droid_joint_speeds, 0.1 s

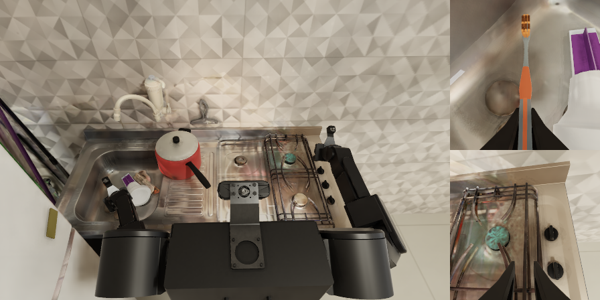R joints -30 36 18 -77 -47 -7 49, 587 -364 270, 74 9 -66, 1 -99 -14, 19. L joints 22 -14 21 52 7 15 -37, 483 516 75, 49 44 -76, 67 -75 0, 12. Camera -188 34 1092, 69 0 -72, -1 -100 0

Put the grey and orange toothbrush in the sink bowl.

[0.00, 0.00, 0.00, 0.00, 0.00, 0.00, 0.00, 0.80, 0.08, -0.04, 0.01, -0.28, 0.03, -0.06, 0.19, 1.00]
